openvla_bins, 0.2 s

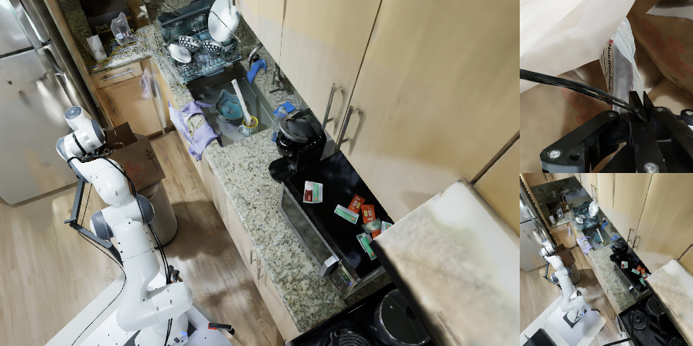R -720 -107 1847, 1 38 92, 13 -92 38, 4. Camera 1654, 2 -52 -85

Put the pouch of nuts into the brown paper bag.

126 138 142 124 133 138 1
